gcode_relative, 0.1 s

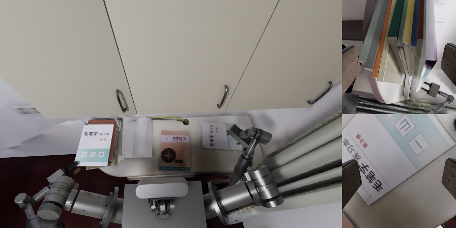R 369 -461 156, 29 -4 -96, -68 -71 -18, 78. L 252 560 77, 73 -64 -23, 17 -16 97, 78. Camera -97 -20 1296, 51 -3 -86, -5 -100 1

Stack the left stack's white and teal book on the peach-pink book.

T1 G91 G1 X0.0 Y0.0 Z0.0 A0.0 B0.0 C0.0 S77.2
T2 G91 G1 X3.2 Y-3.8 Z4.8 A-2.5 B-3.0 C-0.1 S78.0
